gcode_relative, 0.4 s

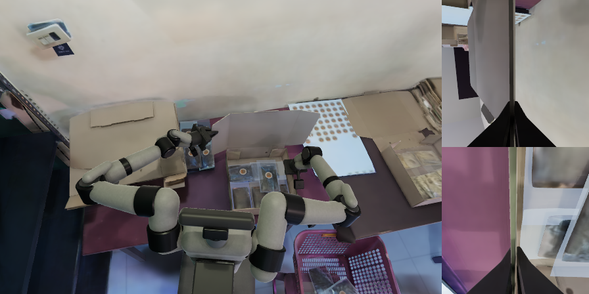R 419 -327 75, 17 4 -98, -14 99 1, 3. L 460 42 314, 57 -75 -33, 80 59 2, 3. Camera -181 -17 1263, 51 3 -86, 7 -100 1

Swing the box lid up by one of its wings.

T1 G91 G1 X0.0 Y0.0 Z0.0 A0.0 B0.0 C0.0 S0.0
T2 G91 G1 X0.2 Y0.7 Z0.6 A0.0 B0.0 C0.0 S0.0
